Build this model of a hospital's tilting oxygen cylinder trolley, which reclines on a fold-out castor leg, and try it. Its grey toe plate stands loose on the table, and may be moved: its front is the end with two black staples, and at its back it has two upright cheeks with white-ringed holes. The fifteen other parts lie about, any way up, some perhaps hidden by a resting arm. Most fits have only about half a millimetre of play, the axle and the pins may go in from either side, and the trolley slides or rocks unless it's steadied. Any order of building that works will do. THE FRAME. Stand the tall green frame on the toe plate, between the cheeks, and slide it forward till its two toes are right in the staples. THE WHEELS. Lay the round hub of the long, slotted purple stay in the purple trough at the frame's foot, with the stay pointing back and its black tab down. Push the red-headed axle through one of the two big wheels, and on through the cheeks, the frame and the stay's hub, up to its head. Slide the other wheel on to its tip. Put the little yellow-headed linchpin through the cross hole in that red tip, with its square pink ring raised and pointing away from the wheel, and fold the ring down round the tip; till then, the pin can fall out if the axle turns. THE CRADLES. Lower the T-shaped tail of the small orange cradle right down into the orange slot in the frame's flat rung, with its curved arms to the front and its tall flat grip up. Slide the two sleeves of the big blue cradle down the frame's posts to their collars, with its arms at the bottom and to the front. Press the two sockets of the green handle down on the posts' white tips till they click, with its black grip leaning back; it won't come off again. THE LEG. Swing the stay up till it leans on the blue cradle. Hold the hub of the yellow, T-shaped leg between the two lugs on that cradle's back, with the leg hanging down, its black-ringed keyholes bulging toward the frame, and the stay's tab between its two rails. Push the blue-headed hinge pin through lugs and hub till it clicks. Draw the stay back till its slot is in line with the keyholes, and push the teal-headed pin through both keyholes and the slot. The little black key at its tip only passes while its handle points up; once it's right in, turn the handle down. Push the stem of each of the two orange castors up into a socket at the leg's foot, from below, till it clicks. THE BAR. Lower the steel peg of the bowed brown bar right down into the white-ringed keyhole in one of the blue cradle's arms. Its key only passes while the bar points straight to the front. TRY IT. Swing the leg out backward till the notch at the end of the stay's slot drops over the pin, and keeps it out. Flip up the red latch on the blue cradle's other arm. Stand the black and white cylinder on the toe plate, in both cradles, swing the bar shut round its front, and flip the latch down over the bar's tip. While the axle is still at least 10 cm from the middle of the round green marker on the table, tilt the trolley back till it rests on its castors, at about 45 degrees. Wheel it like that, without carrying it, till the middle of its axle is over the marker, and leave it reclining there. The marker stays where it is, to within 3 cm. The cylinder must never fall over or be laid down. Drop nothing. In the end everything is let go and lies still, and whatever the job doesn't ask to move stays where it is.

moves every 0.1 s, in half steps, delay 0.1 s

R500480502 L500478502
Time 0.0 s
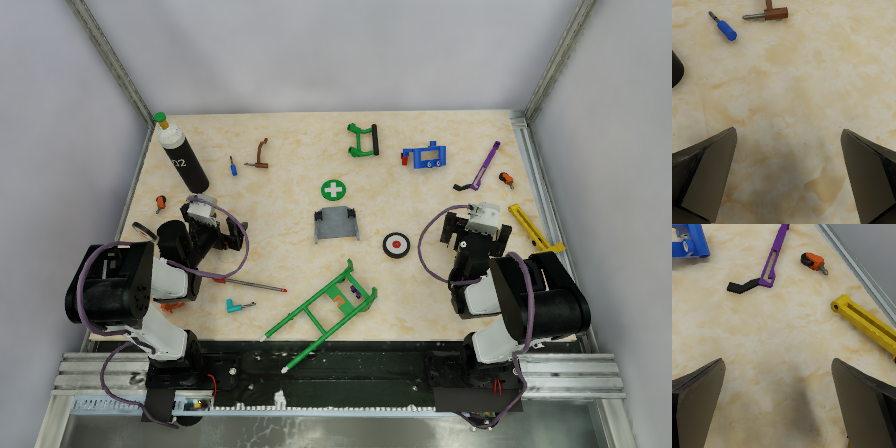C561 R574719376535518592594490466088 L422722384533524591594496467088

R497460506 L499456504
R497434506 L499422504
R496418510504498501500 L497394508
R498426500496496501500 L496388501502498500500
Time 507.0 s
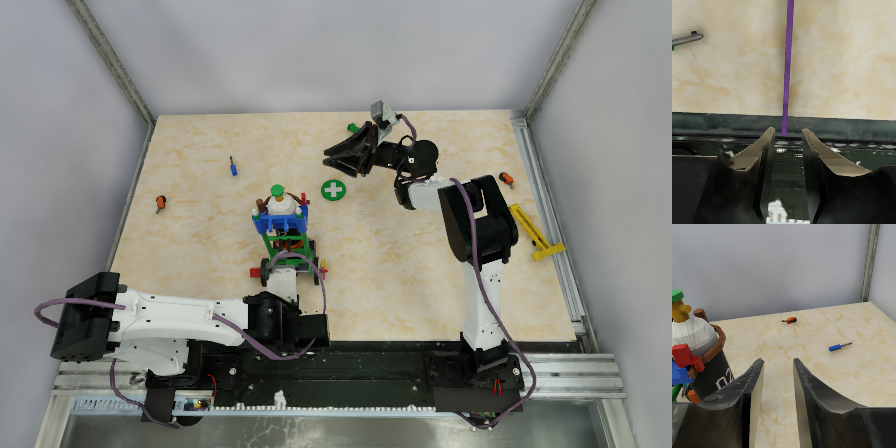C561 R484676395404474508505513599023 L463723313497586552600502502023

L501502494
hold
hold
hold
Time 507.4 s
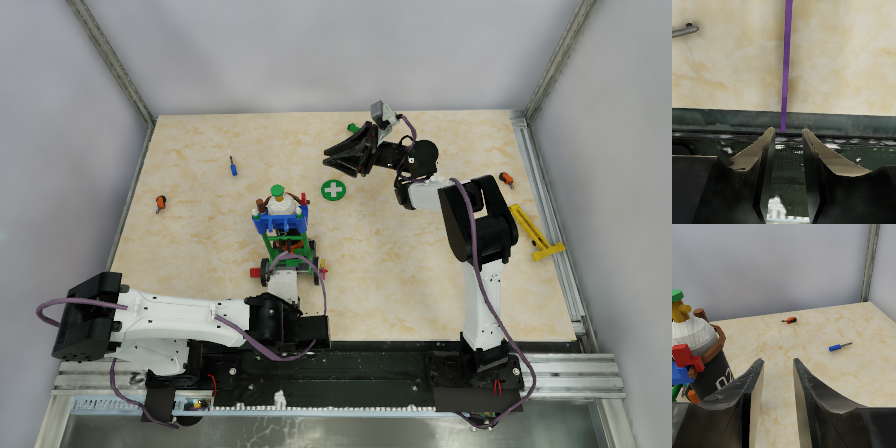C561 R484676395404474508505513599023 L463723312498586551600501502023

hold
L495516505
L492530509
L490538511
L496528510
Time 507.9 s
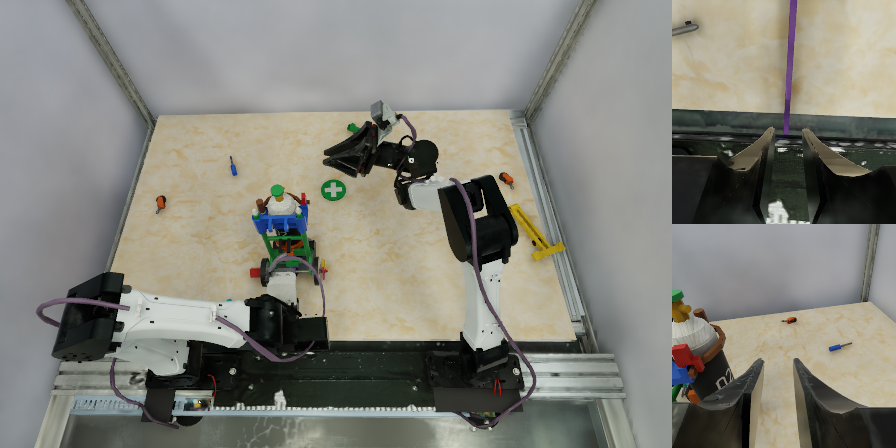C561 R484676395404474508505513599023 L461727312497586550600502503024

L504520511
L506518513
L502520512
L500520514502504500500
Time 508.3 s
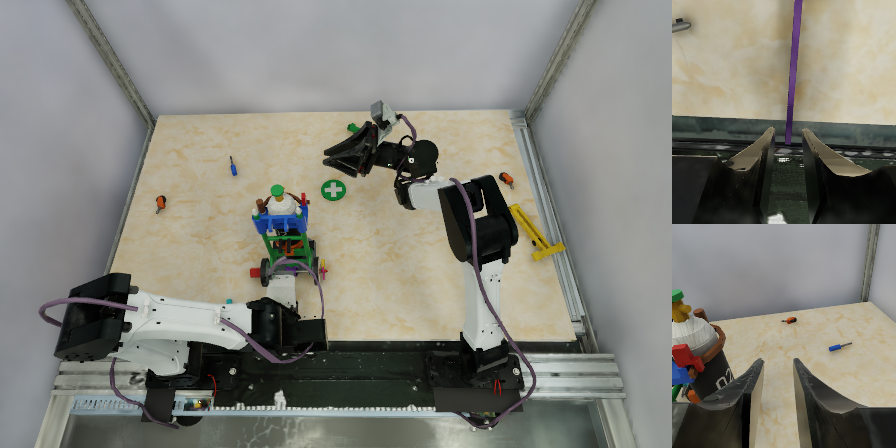C561 R484676395404474508505513599023 L461730312498586550600501503023

L502516512
L502516512
L502516512
L502512511
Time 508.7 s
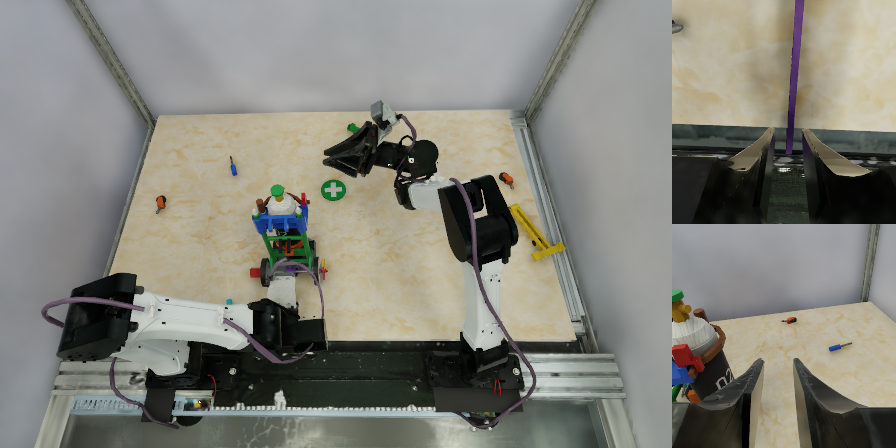C561 R484676395404474508505513599023 L461733313498586551600501502024

L502506511
L503500509
L500498510
L498498510
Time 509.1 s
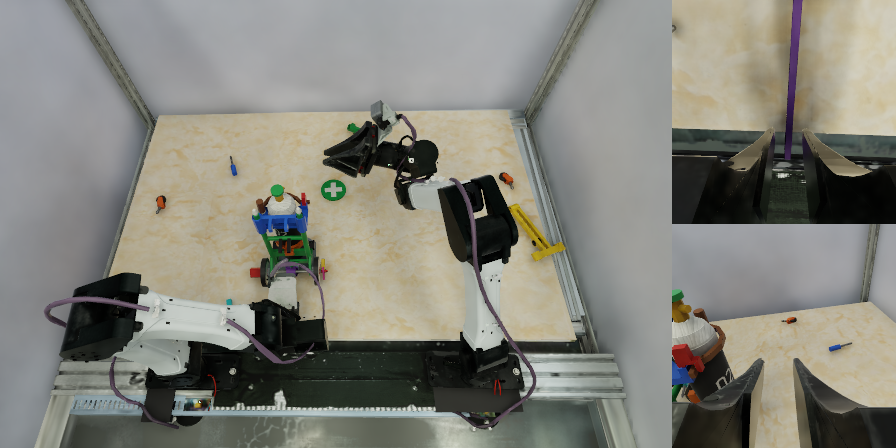C561 R484676395404474508505513599023 L461734313499586551600500502024

L498498510
L499498508
L499498504
hold
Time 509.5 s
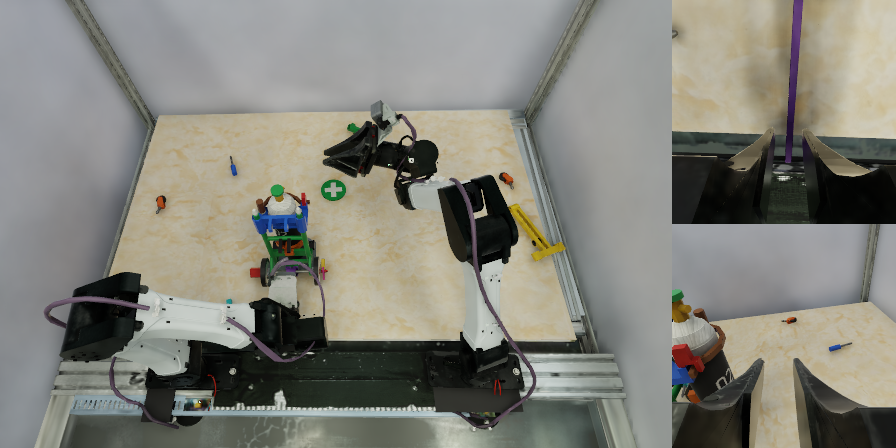C561 R484676395404474508505513599023 L461734314499586551600501501024

hold
L500500502502498500476
L500500502502498500476
L500498502502498500486
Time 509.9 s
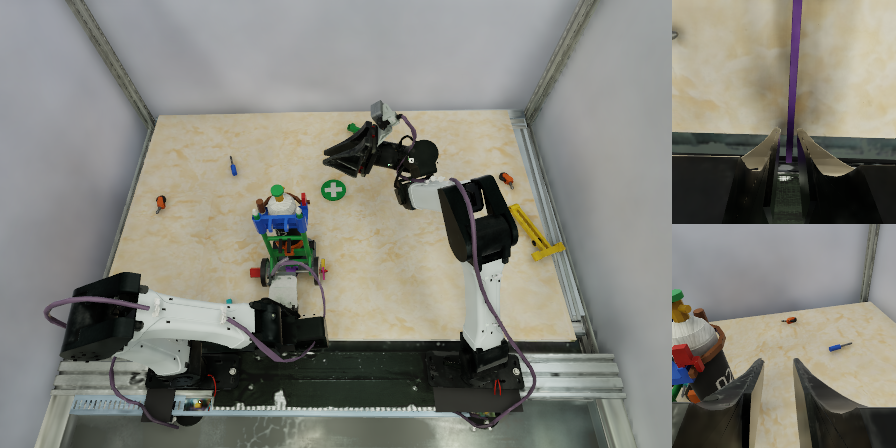C561 R484676395404474508505513599023 L462734314499586551600500501005

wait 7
L498500500500500502496
L498500500498500502496
L500494502
L499488504
L499484508500500500496
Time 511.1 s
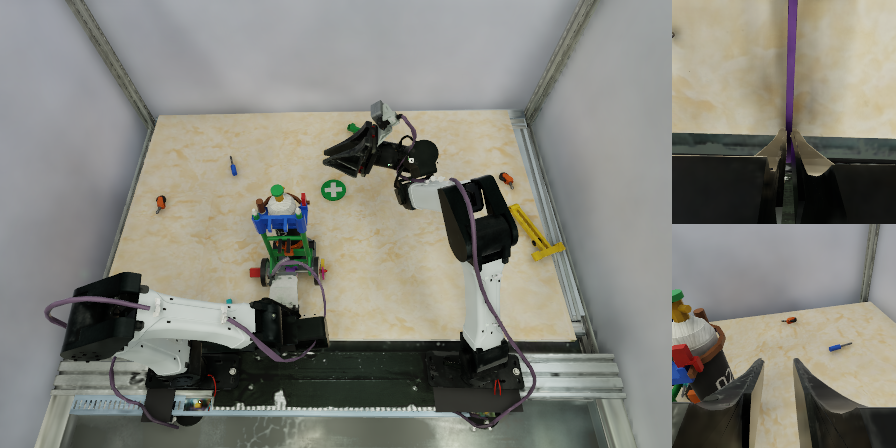C561 R484676395404474508505513599023 L462734314499586551600501501005

L500480510
L502476512
L504472513
L506468513
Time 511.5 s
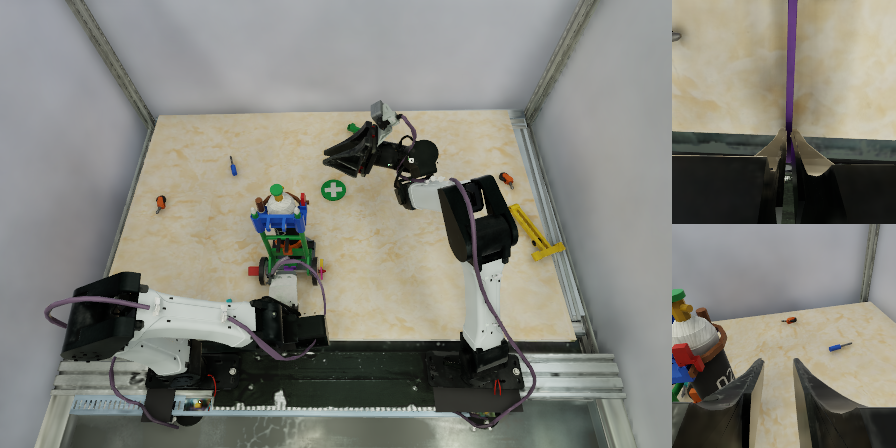C561 R484676395404474508505513599023 L461733314497587550600502502005

L508464515
L509462518
L509460522505502495496
L510460524505502495496
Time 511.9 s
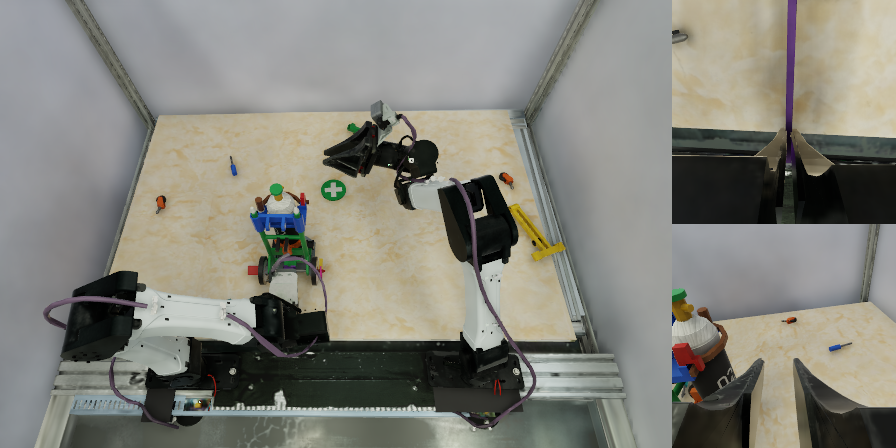C561 R484676395404474508505513599023 L461731314496587549600504502005

L510458524505502493496
L512458524505502493496
L514458525506502491496
L514460527508502491496
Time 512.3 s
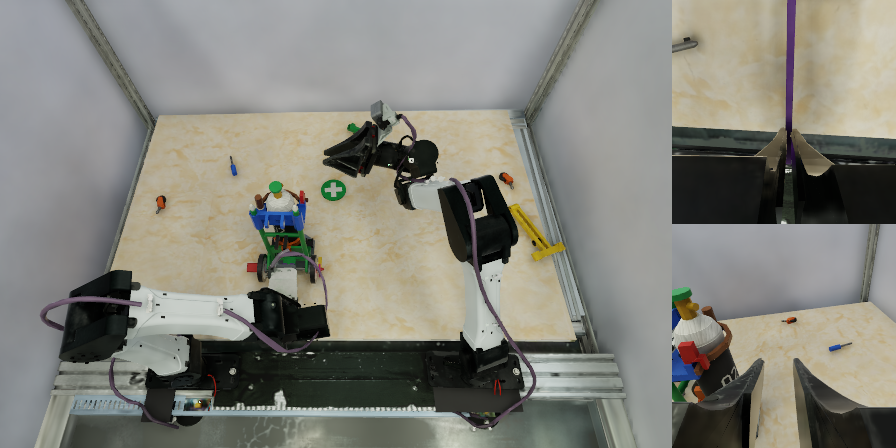C561 R484676395404474508505513599023 L461729315495587548600504502005

L515462529508502491496
L515464531508502491496
L517464533508502491496
L516464535508502491496
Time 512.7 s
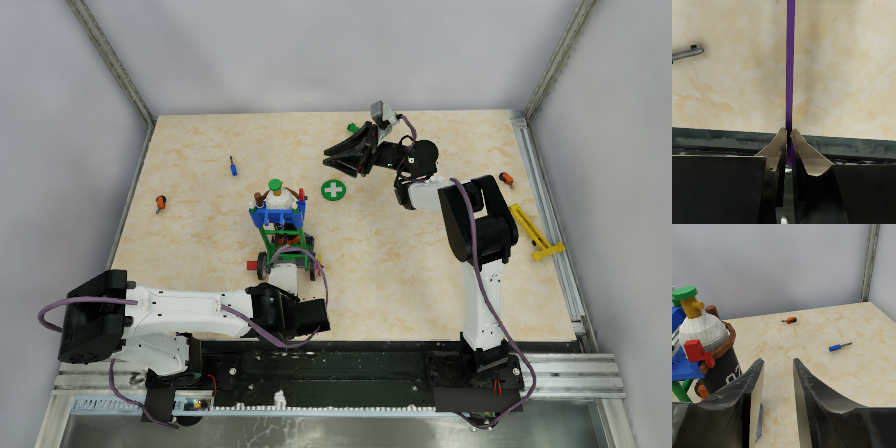C561 R484676395404474508505513599023 L461727317495587548600505503005

L516464535508504491496
L517468531508504491496
L516470525508504491496
L517472519508504489496
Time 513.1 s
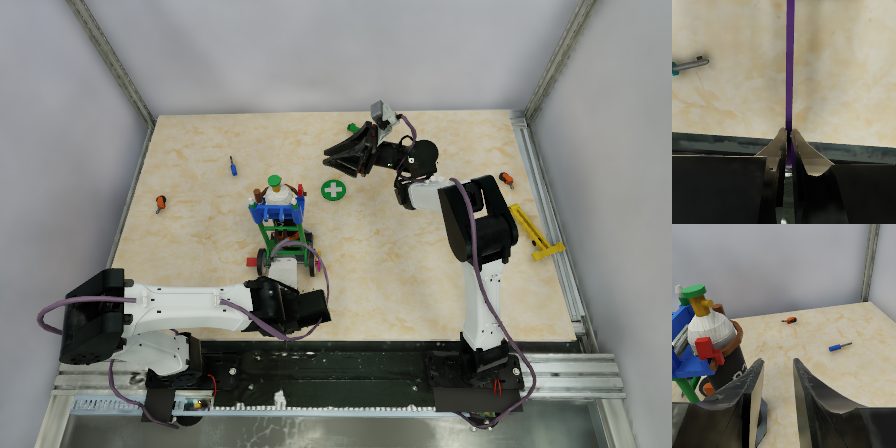C561 R484676395404474508505513599023 L460726319494587548600505503005

L517474519508504489496
L517474519508504489496
L517474519508504489496
L517476517506502489496
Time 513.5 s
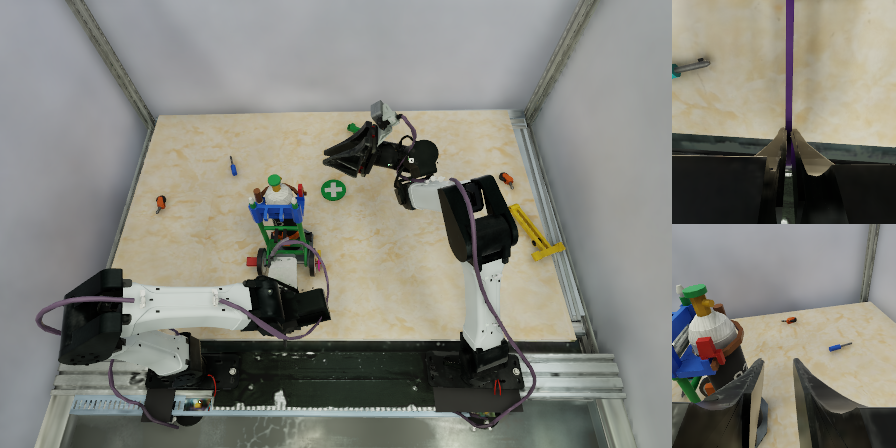C561 R484676395404474508505513599023 L460725320495587548600505502005

L516482515505502493496
L514488511505502495496
L511494506
L508498503
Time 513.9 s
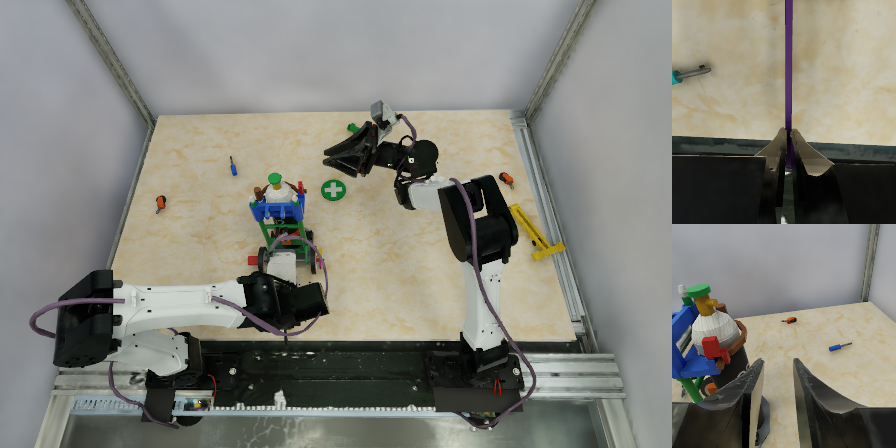C561 R484676395404474508505513599023 L461723321497587549600502502005

L508500503
L508500503
L508500501
L508500501
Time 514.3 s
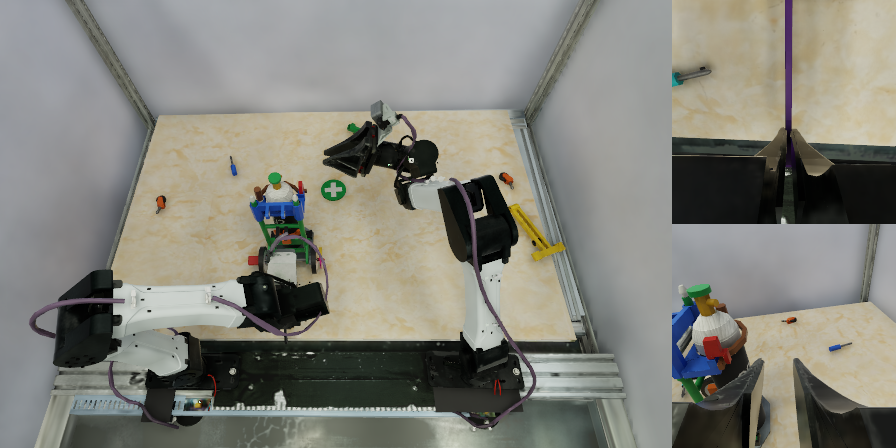C561 R484676395404474508505513599023 L461723322497587550600503501005

L506500501
L504500501
hold
hold
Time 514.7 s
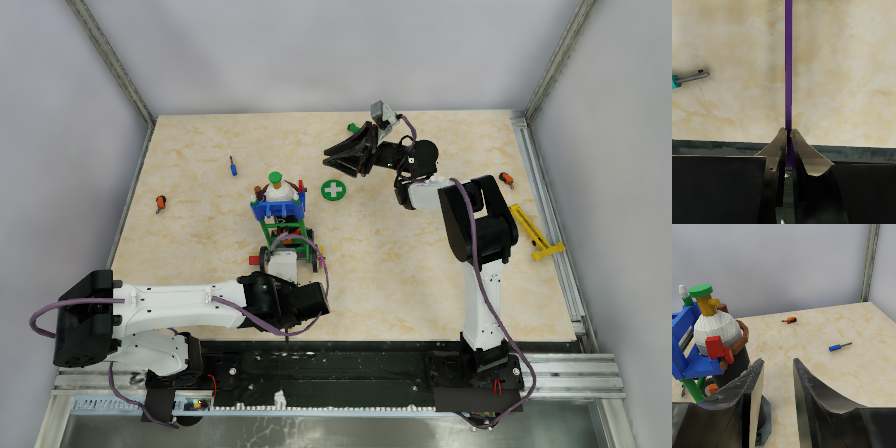C561 R484676395404474508505513599023 L462722322498586551600502502005

hold
L503502509
L503502519500502500496
L501502529500504500496
L502502539500506500496
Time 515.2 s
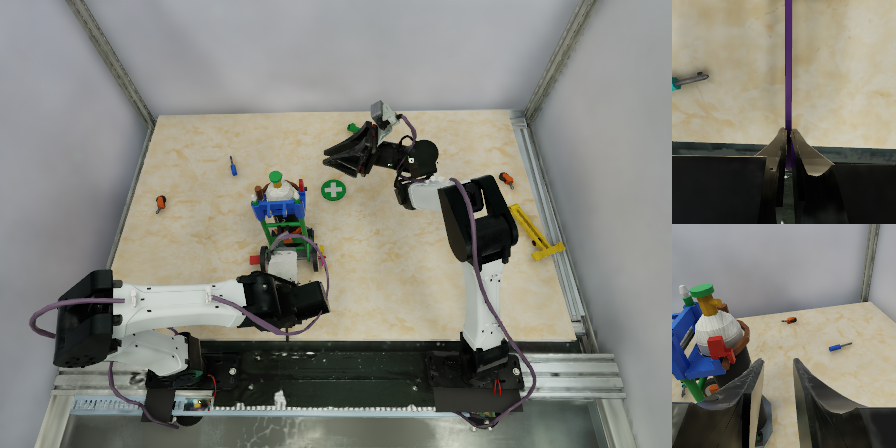C561 R484676395404474508505513599023 L462722323498586551600501501005

L499502542498508500496
L497504542498508502496
L498504538496510501496
L500506536494510499496
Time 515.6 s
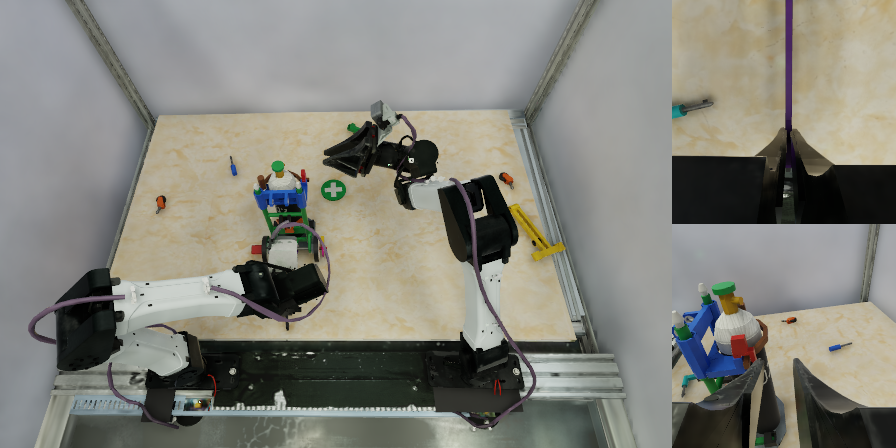C561 R484676395404474508505513599023 L462722330499585553600502499005

L502506535494512499496
L505508533492510499496
L507508521492510497496
L509510518492508497496
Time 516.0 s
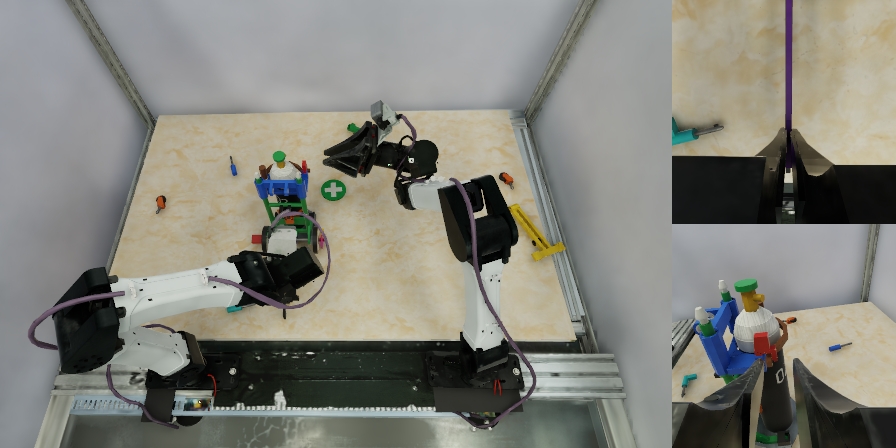C561 R484676395404474508505513599023 L460721336499584554600503497005

L512512514490508496496
L512514514490508496496
L514514513491508494496
L513520506489506494496
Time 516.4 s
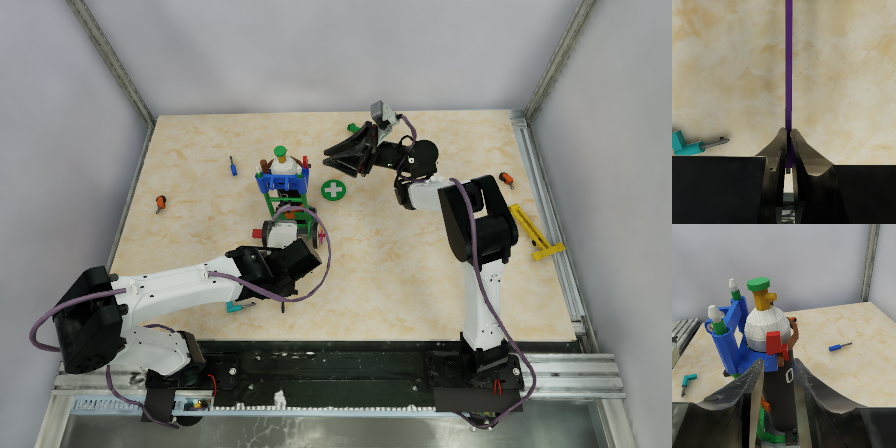C561 R484676395404474508505513599023 L460721340500584555600504494005

L514526502489506494496
L514532498489506494496
L513532494487504494496
L510530489487504496496
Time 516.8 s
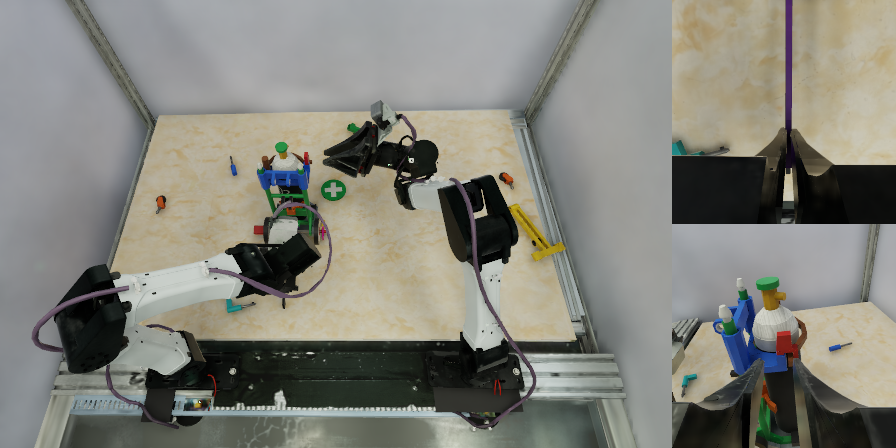C561 R484676395404474508505513599023 L460722343501583556600503494005

L507530485487504496496
L507528483484504497496
L505528483484504497496
L507528483484504497496
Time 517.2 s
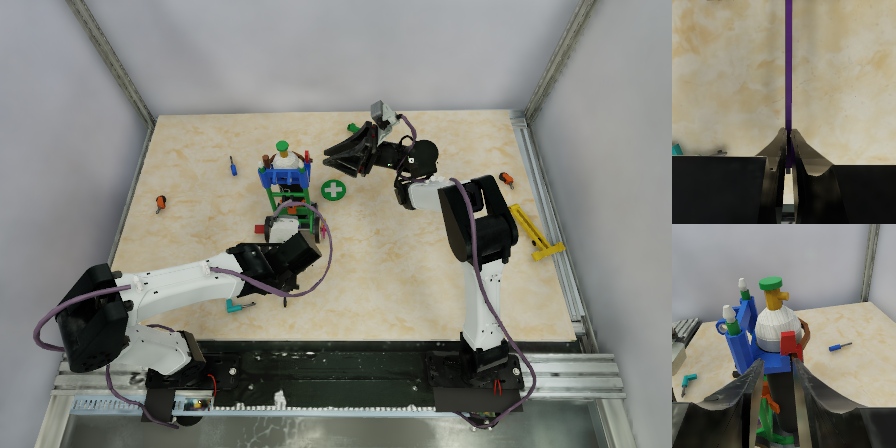C561 R484676395404474508505513599023 L461722343501583556600503494005

L505528483486506498496
L504526478486506498496
L500522476486506498496
L500518476486504500496
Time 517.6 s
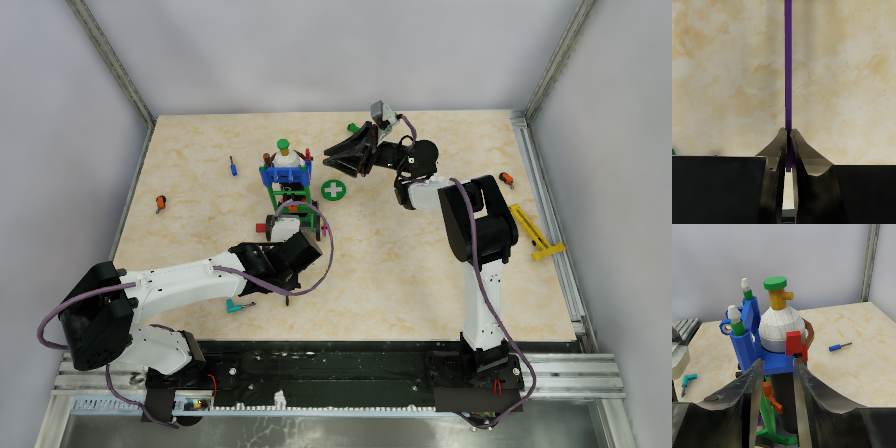C561 R484676395404474508505513599023 L461723344502583556600502494005

L498514477488504500496
L497512479489504502496
L497510479490504500496
L497508481491504503496
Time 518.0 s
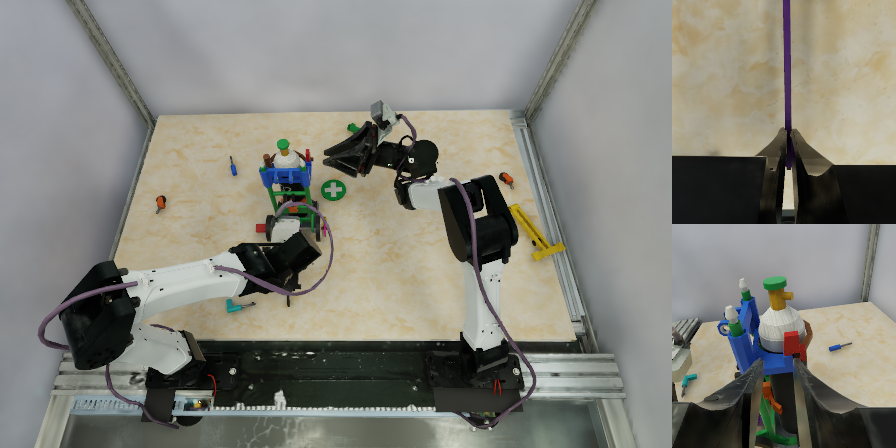C561 R484676395404474508505513599023 L462724344503584555600501494005

L495508483491504503496
L494506485493502503496
L492506485493502503496
L492506487495502503496
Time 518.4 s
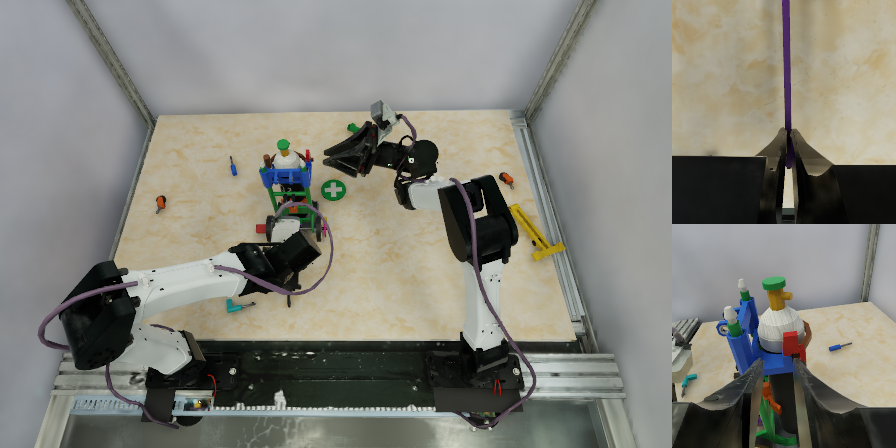C561 R484676395404474508505513599023 L462724343504584554600500493005

L494504489
L496504489
L495504491
L495504491
L495504491
L495504491
L495504491
L495504493
L495504493
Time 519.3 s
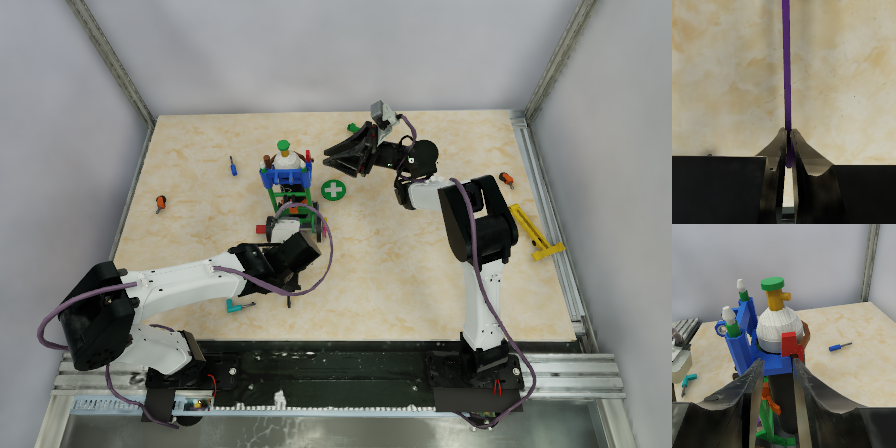C561 R484676395404474508505513599023 L462724343504584553600500493005

L495504493
L495504495
L495504495
L497504495
L497504495
L496504497
L496502497
L496502497
L496504497
L496504497
L497506495495500503496
L497510493495500503496
L497510493495500503516
L497510493495500503516
L497510493495500503514
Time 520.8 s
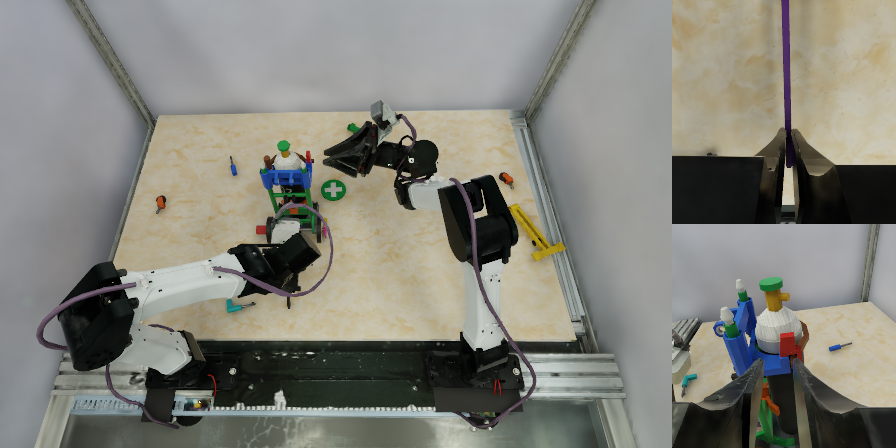C561 R484676395404474508505513599023 L461726339504587549600501491012

L507486534514492498500
L519472554524490492500
L519470556526490492500
L519470554526490492500
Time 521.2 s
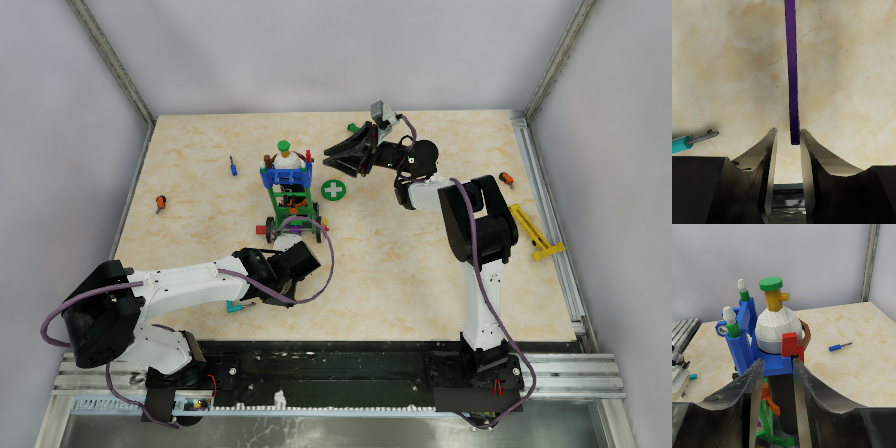C561 R484676395404474508505513599023 L459729334502591541599504488020

R497520491503498492500 L519466546522490491500
R495538483505498485500 L515466529515492494500
R494566473508496477500 L507468507507492497500
R494582461511494469500 L502470490500492500500
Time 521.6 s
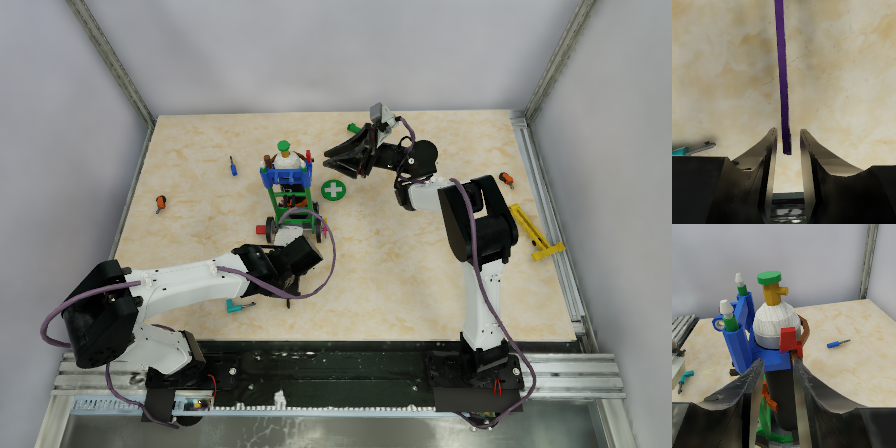C561 R484681394403478509506513599023 L463725339504588547600500490020

R492560460514492476500 L494476485498494502500
R489550460516490478500 L490486474495492503500
R486542463515490480500 L491494468491492503500
R486544465513490482500 L492496464491492503500
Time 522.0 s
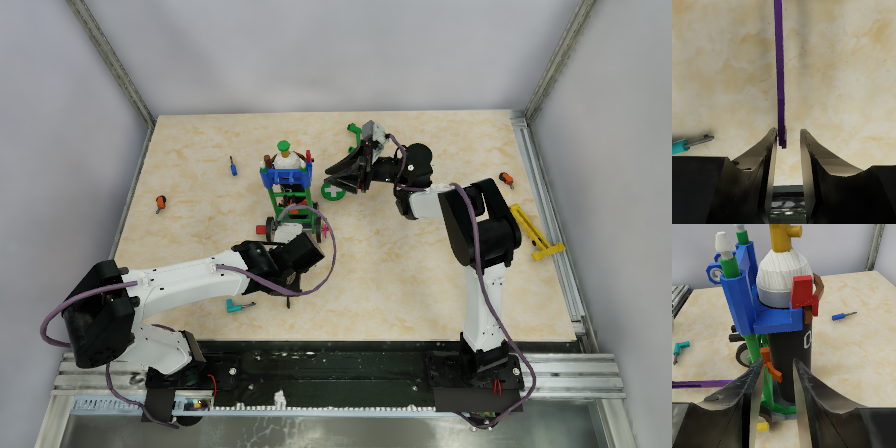C561 R484690391401488507506509599023 L463724338503589546600501493020

R486540465511490484500 L495494469492492501500
R489524472510490489500 L496496473492494501500
R488518474508492491500 L496500475492496501500
R488510478507492493500 L498504477492496499500
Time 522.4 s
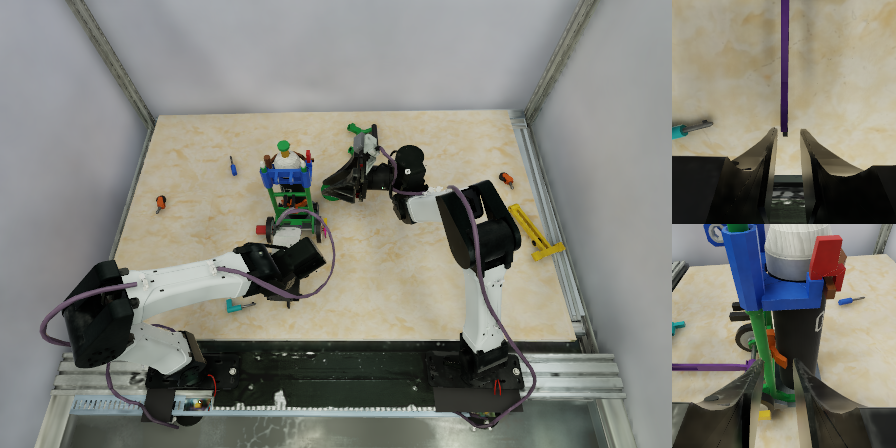C561 R482697388400495505504505600023 L462724335500590543600501496020

R488510478507494493500 L498508477492498501500
R486508477507494495500 L498512477492498501500
R488506478507494495500 L496514475492498501500
R487504480507494497500 L494518475491498503500
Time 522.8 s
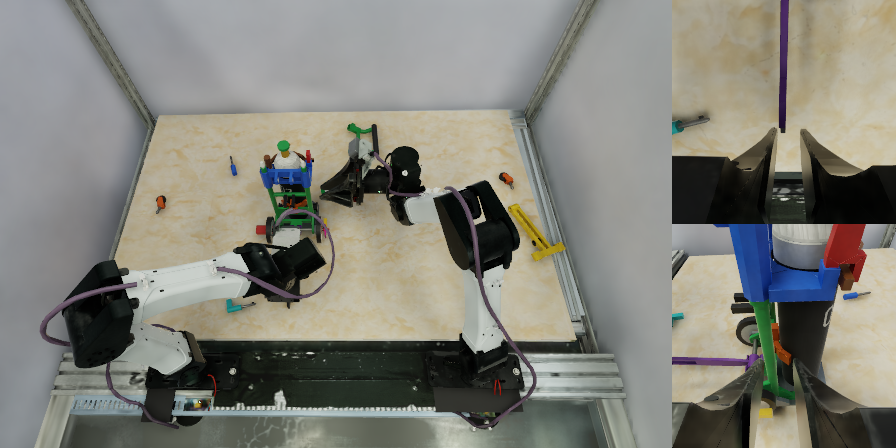C561 R480699387400498503503504600023 L463724334501591542600500497020

R489504482505496497500 L492520474491498503500
R492500485 L492520476493498505500
R496498487 L489518478493500505500
R498496489 L489518480493500505500
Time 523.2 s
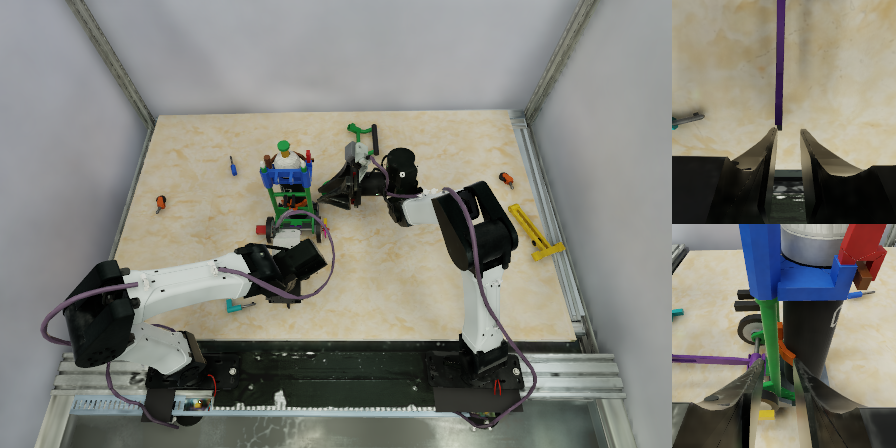C561 R479701386400499502502503600023 L463724333502591541600499498020

R498494489 L487516482495500505500
R498492489 L487516482495500505500
R497490491 L487516484495500505500
R499492496 L490510488
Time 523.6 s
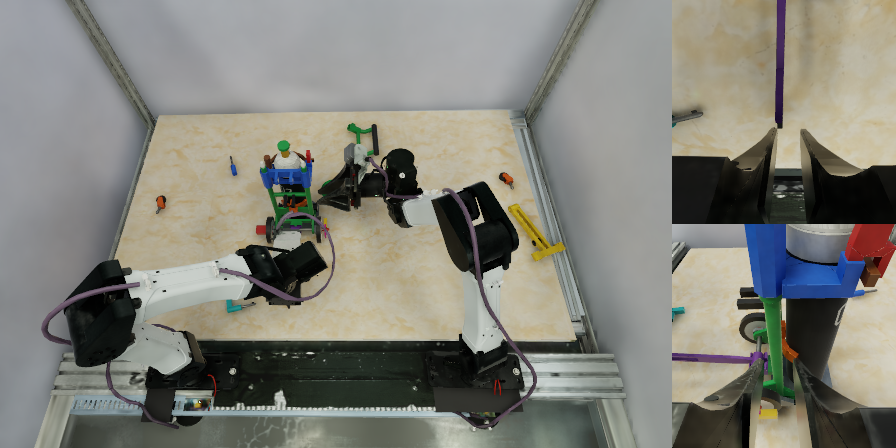C561 R479701385400500501501502600023 L463726332501592540600500498020

R500496498 L493506493
L497502495
L496502497
L496502497
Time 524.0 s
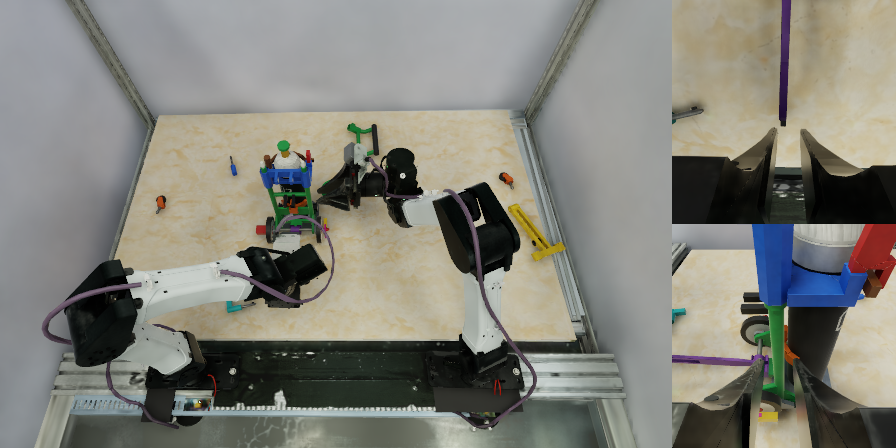C561 R479700384400499501501501600023 L462726331500592539600501499020

hold
hold
hold
hold
